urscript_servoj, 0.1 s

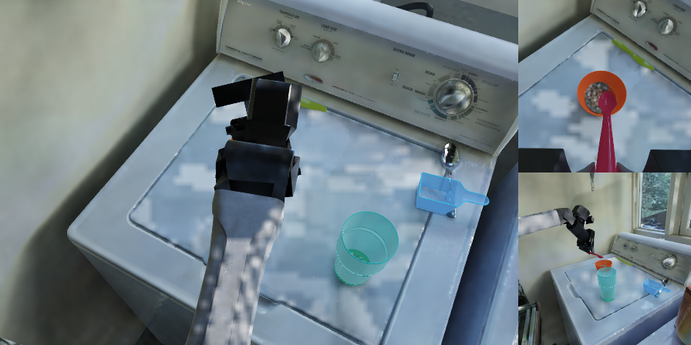R joints 19 116 123 -54 -9 -21, 476 180 181, 59 38 -72, 65 -75 13, 21. Camera 146 -3 756, 47 28 -84, 51 -86 -1
servoj([0.3389, 2.0261, 2.1485, -0.9375, -0.1621, -0.3647])
rq_move(182)

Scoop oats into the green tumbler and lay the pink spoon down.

servoj([0.3427, 2.0447, 2.1532, -0.9607, -0.1533, -0.3676])
rq_move(255)
